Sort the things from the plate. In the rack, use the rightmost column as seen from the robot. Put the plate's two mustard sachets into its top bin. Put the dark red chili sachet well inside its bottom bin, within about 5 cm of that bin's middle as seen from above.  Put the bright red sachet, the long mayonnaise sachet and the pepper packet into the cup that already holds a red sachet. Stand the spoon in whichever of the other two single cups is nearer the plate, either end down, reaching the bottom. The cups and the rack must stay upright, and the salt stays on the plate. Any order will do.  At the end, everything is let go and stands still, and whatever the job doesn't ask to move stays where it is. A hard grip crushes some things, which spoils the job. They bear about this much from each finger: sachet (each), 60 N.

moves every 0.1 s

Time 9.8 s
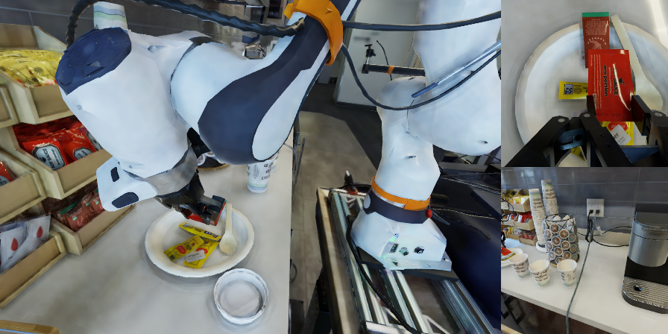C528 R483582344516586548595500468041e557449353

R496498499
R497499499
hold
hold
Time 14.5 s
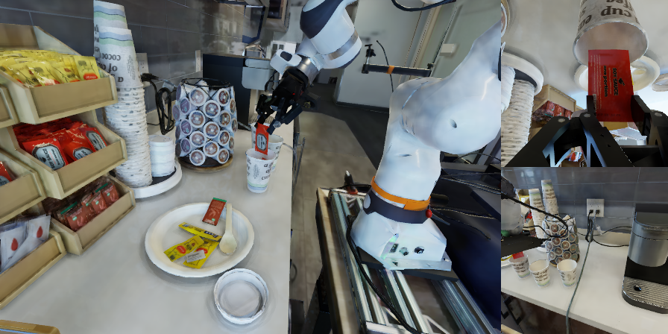C528 R515555403452572450571499430041e628450370

R498533497
R499529498
R499525498
R499524498
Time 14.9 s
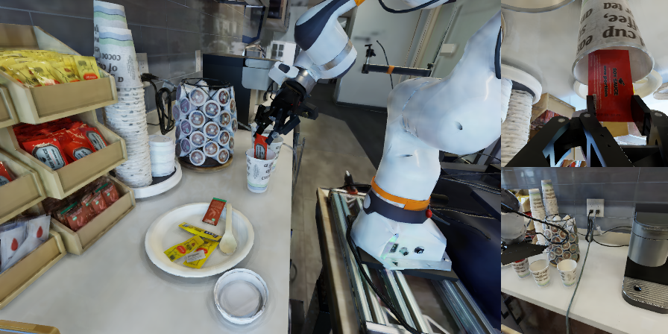C528 R515562403453572450571498430041e624448374

R499522498e487496510
R500520498e487496508
R500519498
R501519498
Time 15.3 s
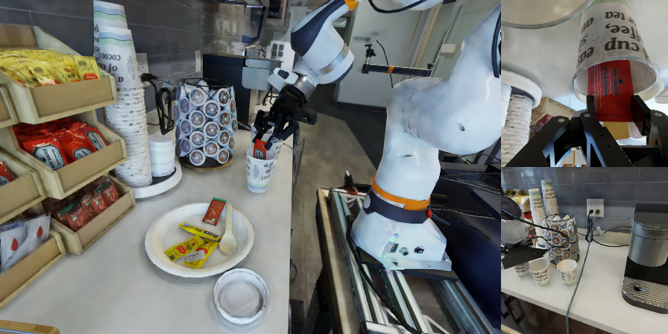C528 R515565403452572450571498430041e621447375

R500519498
R500517498
R501514498
R501511498
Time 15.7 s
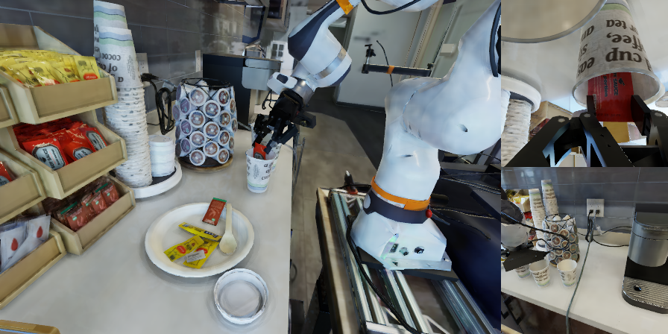C528 R515568403453572450572498430041e618446377

R501508498
R500507498
R500507498
R500506497
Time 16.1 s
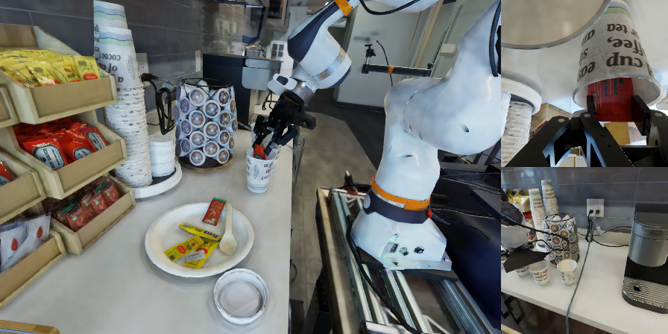C528 R515569403452573450571499430041e618446377

R500504497
R500501498
hold
R499498500
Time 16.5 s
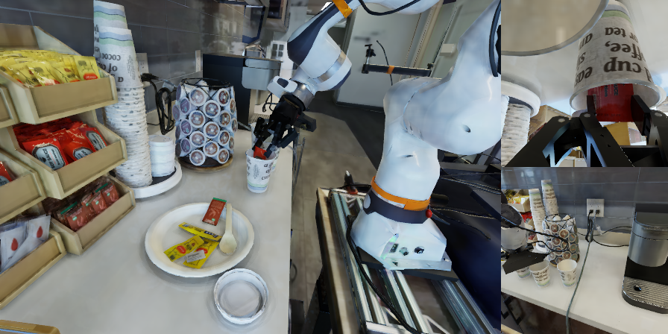C528 R515570403452573451571499430041e618447378

R499498500
R499498500
R499498500
R499498500
R499498500
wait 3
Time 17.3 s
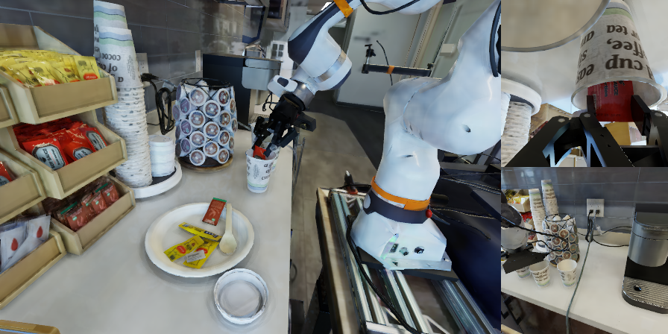C528 R515570403452572451571500430040e618447378

hold
hold
R501500500500500500514
R501500500500500500511
R501500500500500500511
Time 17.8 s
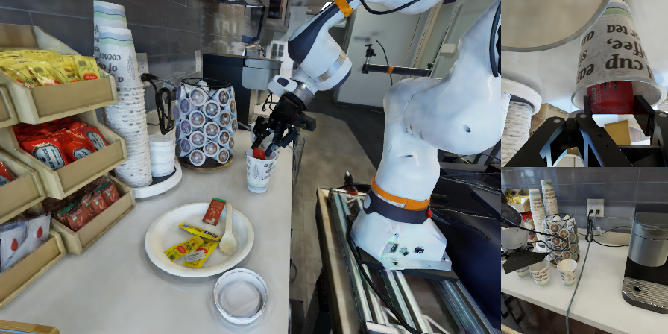C528 R515570403452572451571500430049e618447378

R501500500500500500505
hold
hold
hold
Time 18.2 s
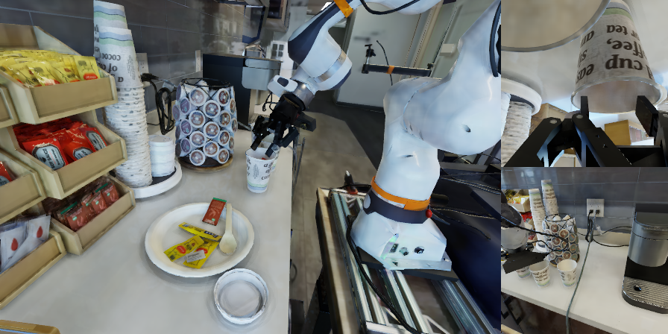C528 R515570403452572451571500430051e619447378

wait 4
R505485504
R508470509
R497464505501505494491
R484462499501510490491
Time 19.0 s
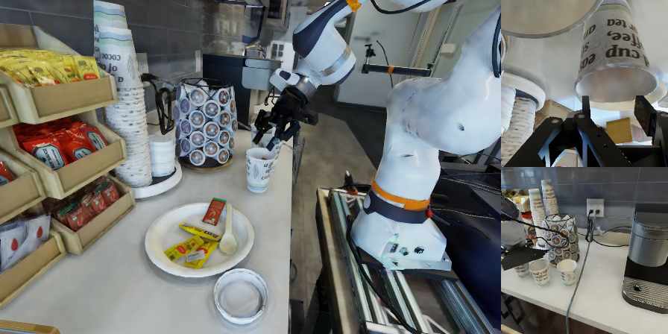C528 R515564405451573453569500428045e622448374

R470473490502514485494
R462486484503515482500
R470498488503513484500
R468504488503514483500
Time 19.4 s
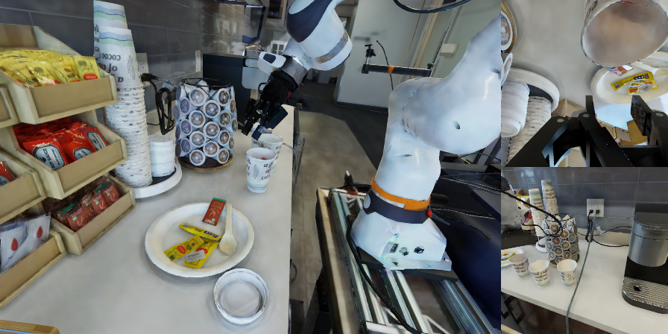C528 R506557400455580461558494419042e622447370

R464508487503516482500
R468508490502513485500
R464511485502514483500
R462514483502516481500
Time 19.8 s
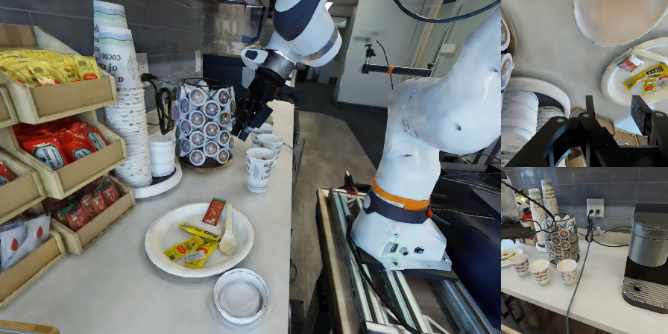C528 R498557396460586469545489411042e615444368

R460518478503518479500
R459522473504519478500
R462528470505519477500
R466531468504520477500
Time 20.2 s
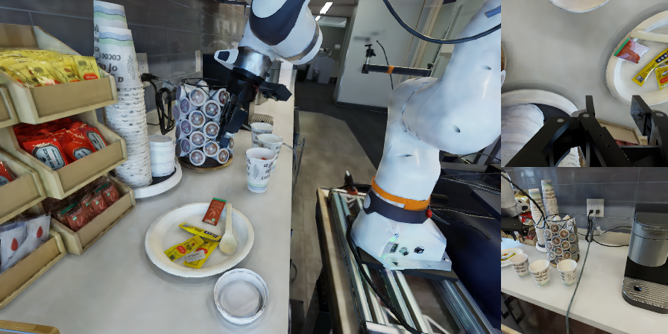C528 R488560388472593478525485404042e602442366

R470534466504520477500
R473536465504520477500
R480530475503515482500
R484531474503514482500
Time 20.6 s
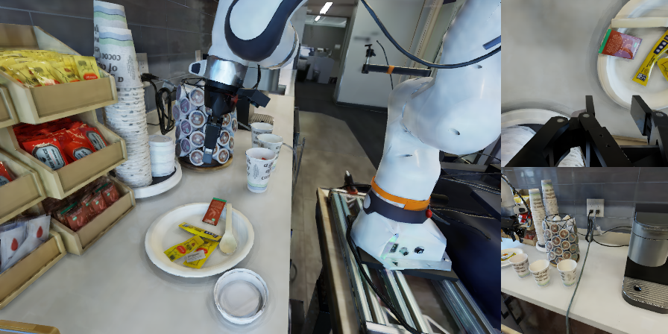C528 R481567378485598485505486401042e589441364

R487533471502515481500
R490528475502512484500
R489530469502513482500
R490532464502515480500
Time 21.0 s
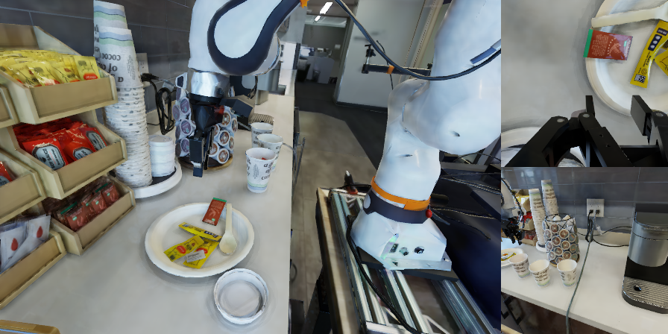C528 R479573372495599489490488401042e579442364

R491528469501512483500
R490529467502512483500
R492529469502512484500
R493528470502511484500
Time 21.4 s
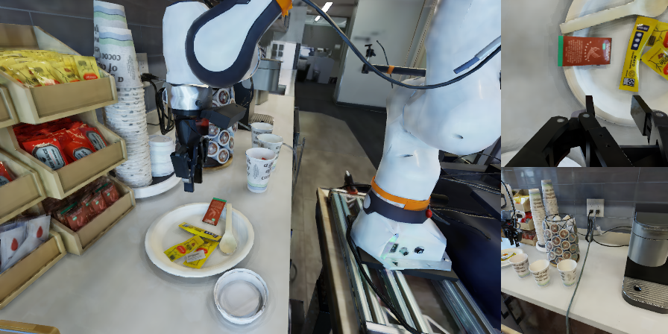C528 R476578364505599490476492403042e570444364

R494525473502509486500
R495522477501507487500
R497520480501506488500
R498518481501506489500
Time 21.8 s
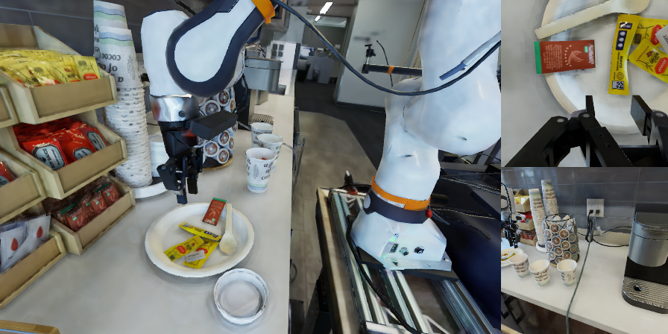C528 R474582359512599490468494405042e563447364

R499517482501505489500
R500516482502504490500
R500516483502504490500
R501516483502503490500
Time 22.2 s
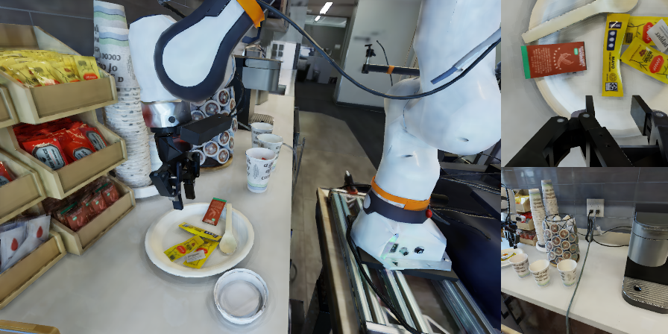C528 R473584357516598490463496407042e559448363

R501515484501503491500
R502514487501502492500
R503512489501501493500
R504510490501500494500
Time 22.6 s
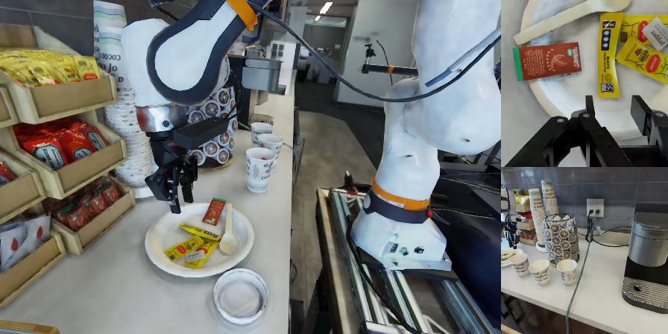C528 R472585356517598490461497408042e556449363

R504509490501500494500
R505509490501500494500
R505509491501500494500
R503509492501500495500
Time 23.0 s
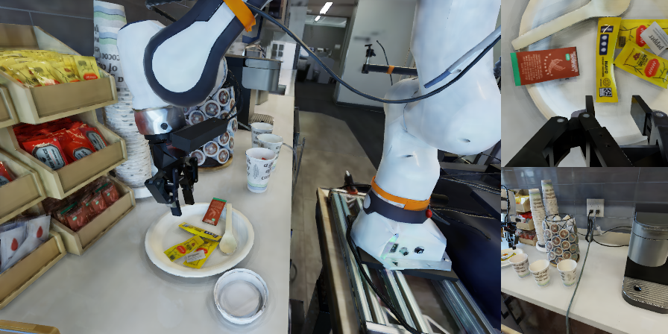C528 R473586354520597490461499408042e555450363

R501507495500500497500
R500504498
hold
hold
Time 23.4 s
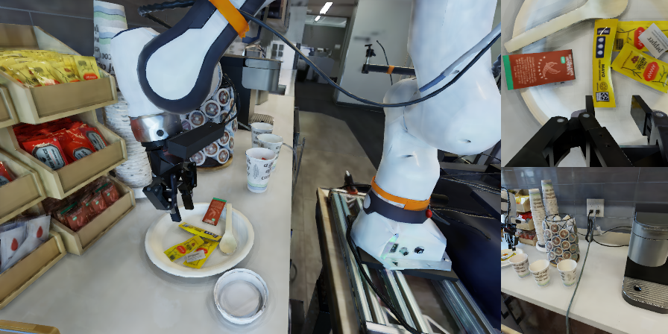C528 R473588353523597491461500408042e553451363

R501497501
R501498501
R502498501
R502498501
R502498501
R502498501
R502498501
R502498501
R502498501
R502499500
